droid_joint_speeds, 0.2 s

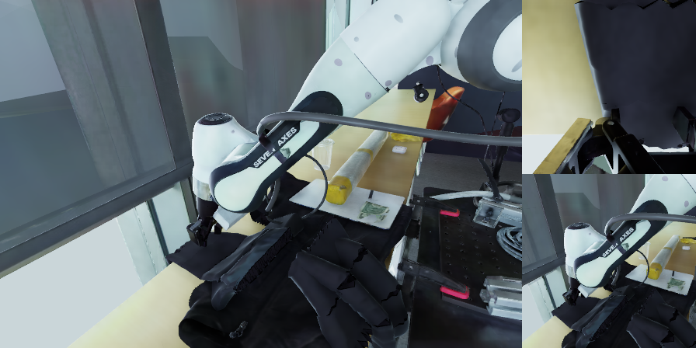R joints 21 72 -7 -59 2 146 18, 790 226 16, 26 0 -97, -1 100 -1, 53. Camera 341 578 444, 54 -73 -41, -82 -56 -9

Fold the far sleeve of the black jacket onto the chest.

[-0.01, 0.01, 0.00, 0.02, 0.00, -0.01, 0.00, 0.40]
